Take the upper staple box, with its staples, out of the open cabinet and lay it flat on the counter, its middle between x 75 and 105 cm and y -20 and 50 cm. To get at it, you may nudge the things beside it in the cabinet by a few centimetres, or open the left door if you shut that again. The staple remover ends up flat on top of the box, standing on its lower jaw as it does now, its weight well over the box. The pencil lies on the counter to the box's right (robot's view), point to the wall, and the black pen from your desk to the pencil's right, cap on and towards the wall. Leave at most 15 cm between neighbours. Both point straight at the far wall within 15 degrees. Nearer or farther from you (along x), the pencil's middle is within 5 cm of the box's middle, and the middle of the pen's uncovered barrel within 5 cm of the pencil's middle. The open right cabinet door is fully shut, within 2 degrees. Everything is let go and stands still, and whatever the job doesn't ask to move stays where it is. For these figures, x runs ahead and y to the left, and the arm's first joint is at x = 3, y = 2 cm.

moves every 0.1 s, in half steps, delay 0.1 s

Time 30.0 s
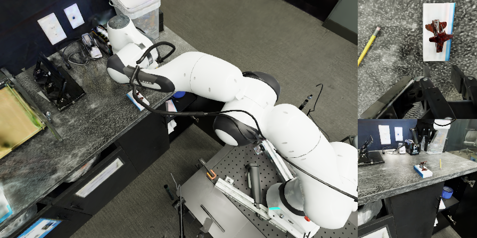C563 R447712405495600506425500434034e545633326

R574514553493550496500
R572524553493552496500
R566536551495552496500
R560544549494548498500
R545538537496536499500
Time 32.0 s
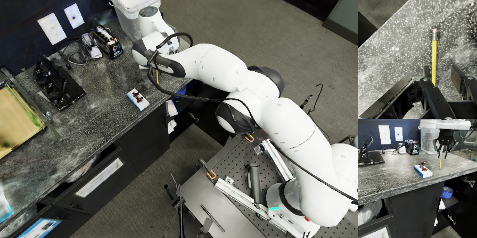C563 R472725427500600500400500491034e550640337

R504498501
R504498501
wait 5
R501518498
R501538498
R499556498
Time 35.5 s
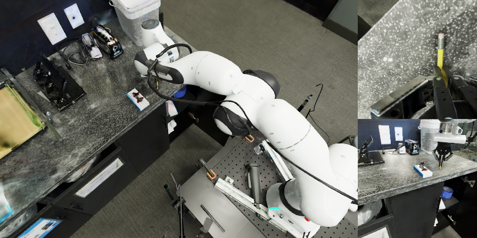C563 R472738427500600500400500492007e549645338

R504504501
R504504501
R504504501
R504504501
R504488501
R504470501
R504458501
R504446501
R502446499
R503452497
R504458495
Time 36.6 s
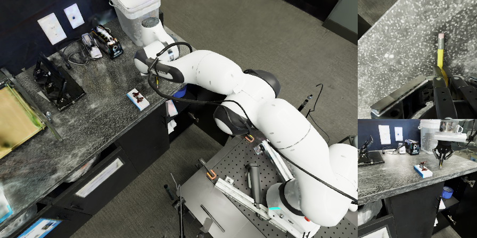C563 R472737428500600500400500492007e550645338

R504464495
R504464495
R504464495
R504468495
R504476495
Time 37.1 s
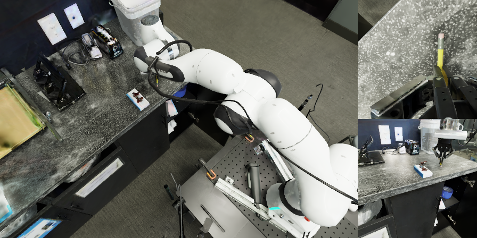C563 R472734428500600500400500492007e550644338

R504490495
R504500495
R504508495
R501508496
R501504498
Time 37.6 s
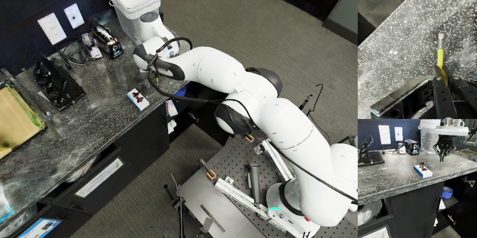C563 R472731427501600500400501492007e550642337

hold
hold
R497498503
R497498503
R497500503
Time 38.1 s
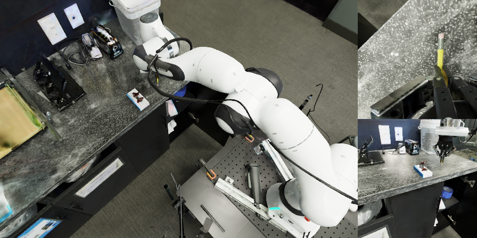C563 R472731427501600500400501492007e550642337

hold
hold
hold
hold
hold
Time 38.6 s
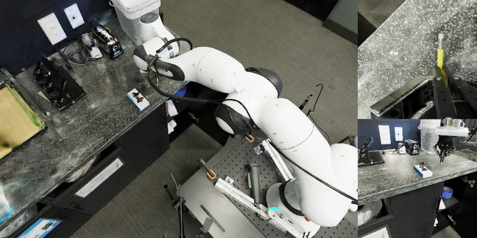C563 R472731427501600500400501492007e550642337

R495502488500486500493
R494502477498474499493
R491502462498460499493
R490500451498450501493
R491498445498446501493
R494496442498442501493
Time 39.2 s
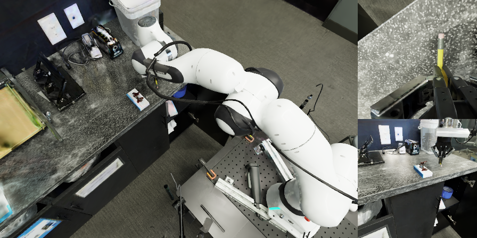C563 R470732423501600501403501475007e549639335

R496496443498442501493
R496496443498442501493
R497504447498444501493
R498512451498448499493
R502520465498462499493
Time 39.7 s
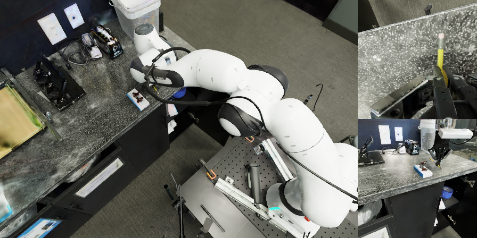C563 R468733413501600501417501444007e549632331

R504524480500472500493
R504520493499484502493
R504516499499490502493
R501510502499492502493
R499506502499494502493
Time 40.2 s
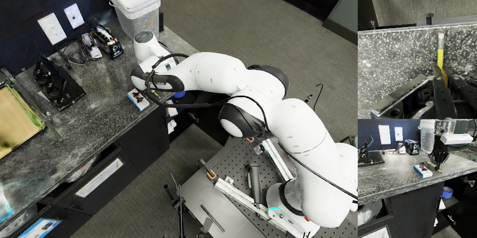C563 R468738409501600500425501434007e549630330

R499504504
R499504504
R498502506
R498502506
R498502506499496502517
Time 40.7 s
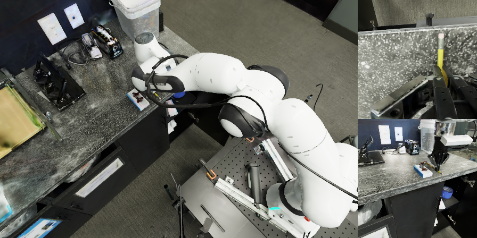C563 R468738408501600500425501434007e549630330

R498502506499496502517
R498502506499496502517
R499502504499496502508
R499474504
R499446504
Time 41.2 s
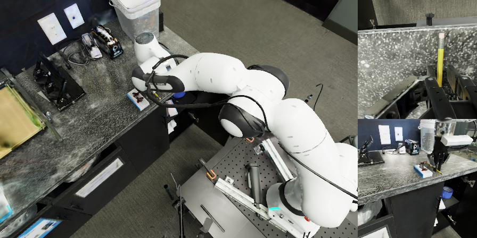C563 R468738409501600500426501433024e550630330

R499408504
R500382500
R504384495
R506398493
R506436493
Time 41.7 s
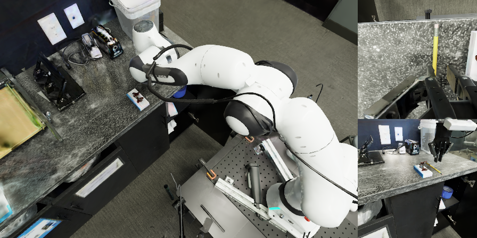C563 R467723410499600502427500432024e552624329

R506470495
R505492497
R505500497
R502500499
hold
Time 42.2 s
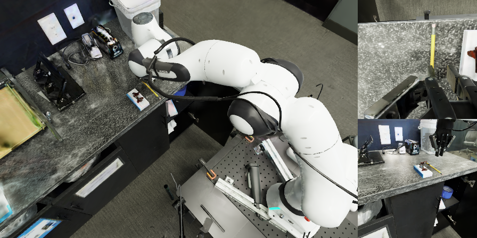C563 R468717409499600501427500432024e553621328

hold
hold
R497500503
R497502503
R497504503
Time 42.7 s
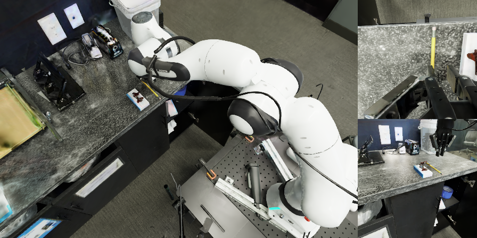C563 R468717409500600500427500432024e553621328

R498502501
hold
hold
hold
hold
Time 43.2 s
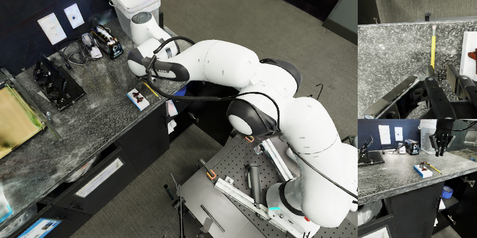C563 R468717409500600500427500432024e553622328

R510500482500490500500
R519502464500478500500
R532502443498462499500
R545498426499450502500
R554494416499444502500
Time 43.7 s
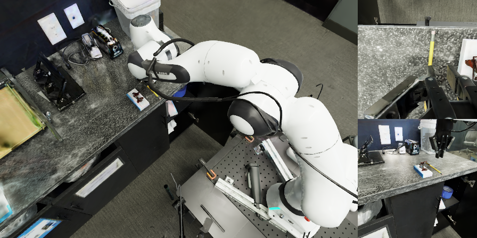C563 R469719406502600500434501425024e554620327

R560492410501442504500
R566490405501440504500
R568492404501440504500
R570492404501440504500
R570494406501440504500
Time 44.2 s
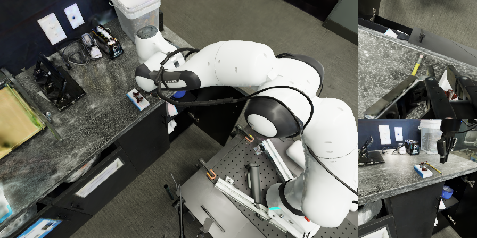C563 R475719392502600500462500407024e560609321

R569494408501440504500
R569494408501440504500
R569494410501442504500
R569494410503442505500
R568494412503442505500
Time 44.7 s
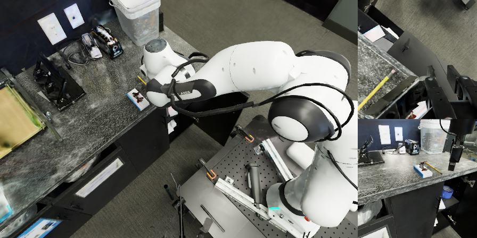C563 R483720377502600499497499400024e568600315

R566494411503440505500
R566496413502440507500
R566498413502440507500
R565500415502442509500
R565502415500442508500
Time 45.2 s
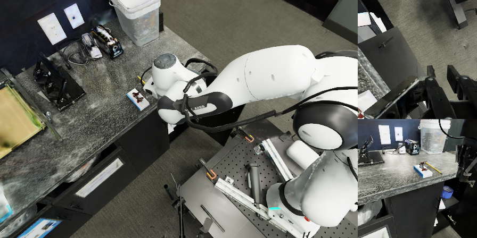C563 R491721362502600498532498405024e575593309

R563504415500442508500
R559504413499442510500
R558506411497444510500
R556508410497444511500
R555510412495444511500
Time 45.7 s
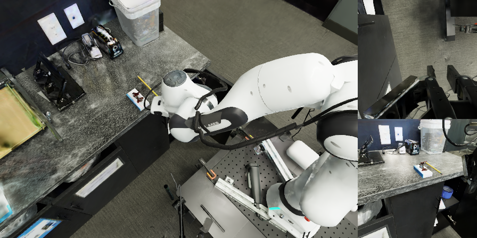C563 R499724347502600497563496422024e581589303

R555512414494444513500
R553514414494446513506
R551516413496446513506
R551516413496446513506
R549516412496446513500
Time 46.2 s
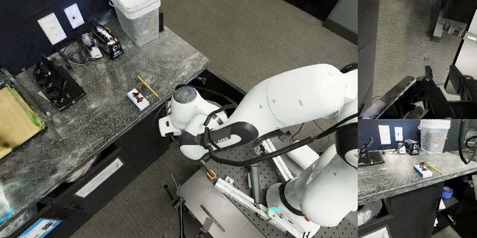C563 R505729331501600492586495449030e585586298

R549516414496446513500
R548516416496446513500
R548518416496444513500
R547518418497444511500
R547518420497446511505
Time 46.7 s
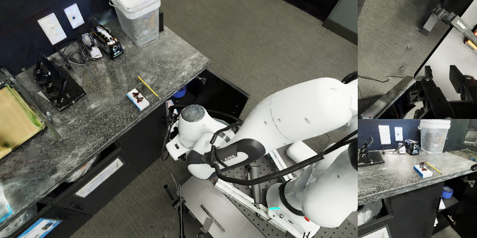C563 R512734315502599487598496481031e587585293

R547518420496446513505
R546518422496446513505
R548518424496446513500
R547518426496446513500
R547518426496446513500
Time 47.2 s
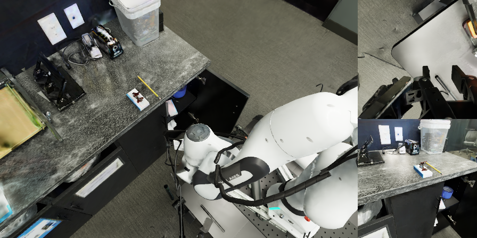C563 R518739298504598482599499516037e587585290

R546518428496446513500
R545518434497450511500
R535514454499464510500
R529514465499468510505
R527514473499472510505
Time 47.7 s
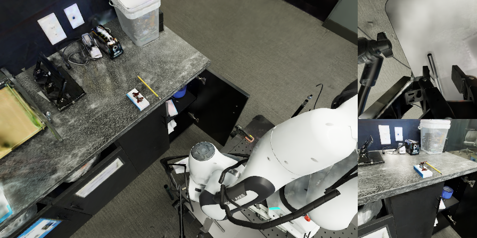C563 R524743284507597479589503545037e586585287

R526514476499474510500
R523512480500478508500
R520510487502484509500
R517508491502486507500
R516508494502488507500
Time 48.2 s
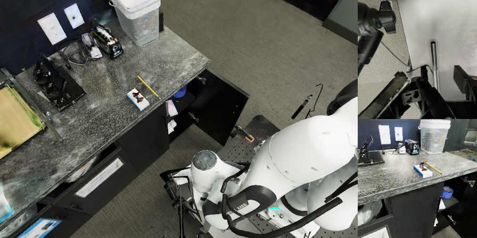C563 R527745277509597478581506558042e585585286

R516508494502488507500
R516508494502488509500
R516508494502488509500
R515506500502492507500
R513504506502496507500
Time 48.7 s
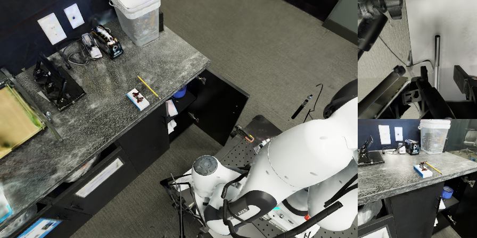C563 R528746274509597477577508563042e584586286

R511502512502498507500
R511500514502498507500
R511500514503498505500
R511500514505500506500
R511500512503500505500
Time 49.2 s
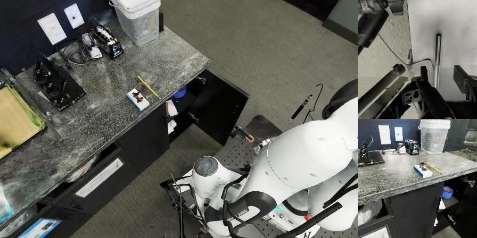C563 R528747274509597477576508565042e583586286

R508498509
R504496507
R500492506
R499492504
R499494502
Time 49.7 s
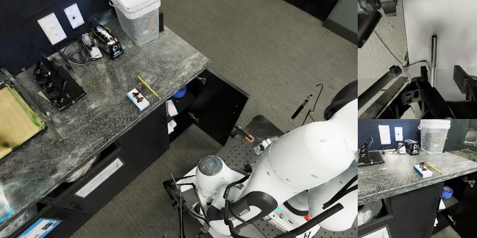C563 R529747275507597478576509565042e584585285

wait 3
R501502496
R501502496
R501502496
hold
hold
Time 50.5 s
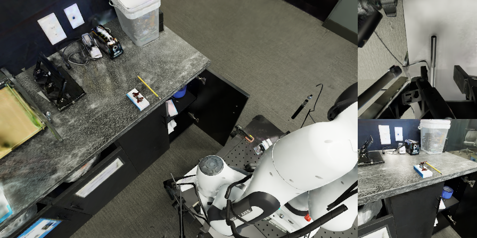C563 R530747275507597478576509565042e585585285

hold
hold
hold
R494528498503502503482
R492550498507502506482
R492556500508502507485
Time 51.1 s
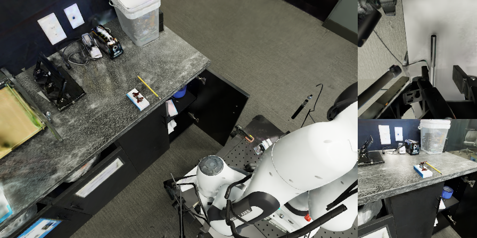C563 R529747275506598479576509565034e584586285

R497564495507500504493
R498560493
R494554492e425538549
R490544491e440534549
R488538490
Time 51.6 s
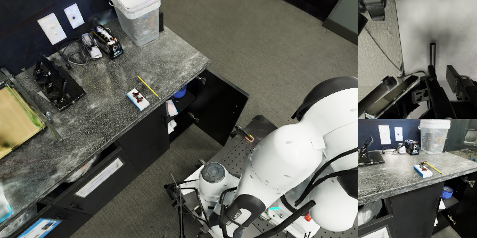C563 R530756275505598482576508565022e573590289

R488532492
R486528492
R486526490
R486526490e465526533
R488526492e465528533
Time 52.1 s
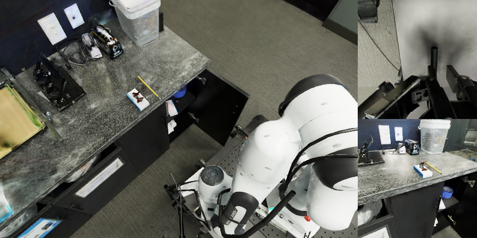C563 R531761274505598482575508565022e567593293

R489522495
R490516497
R489510497
R487506496
R487506496
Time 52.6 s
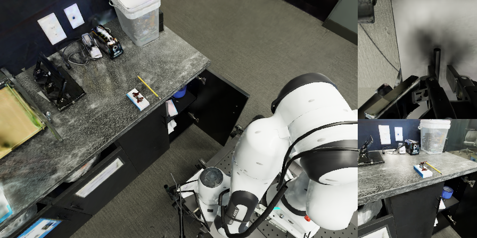C563 R531763274506598482575507565022e564595296

R487506496
R490506497
R493506496
R495506496
R495506496
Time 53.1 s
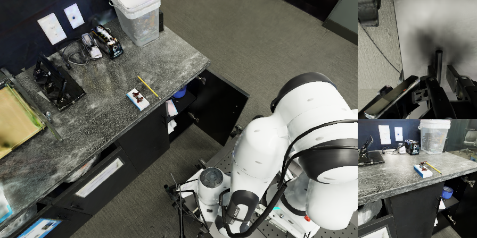C563 R530763274505598483576508565022e564596296

R495506496
R495506496
R495506496
R495506496
R495506496
R495506496
R495506496
R495506496
R495504496
R495504496
R495504496
R495504496499500502478
R495504496499500502478
R497504495499500502480
R500504494498500499490
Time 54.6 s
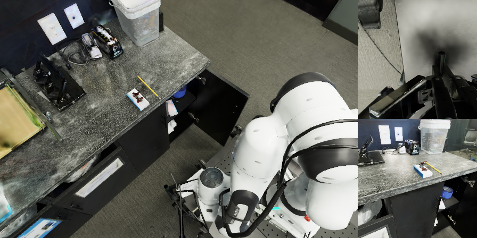C563 R529763274504598483576508565009e564596297

R500504494498500499491e496506513
R500504494498500499491
R500478500498500499491
R501452504
R500422513
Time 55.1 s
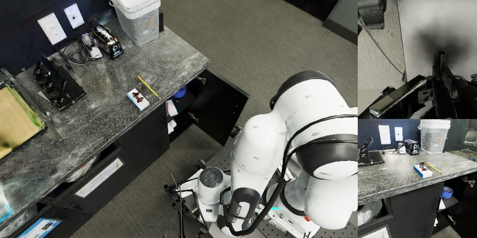C563 R528763273503598482576510564009e565595298

R505398525
R511396534507498498491
R519404541511496499491
R529434536513494498491
R531458528513494498491
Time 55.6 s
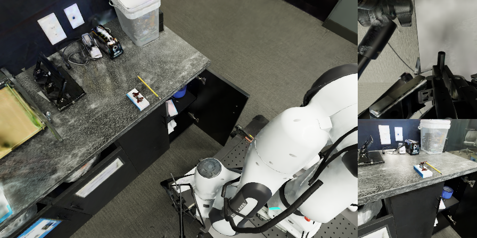C563 R524749273502597477577513562009e579588295

R530476524511494497491
R528486519507494498491
R525490516505496497491
R521490513
R515490513
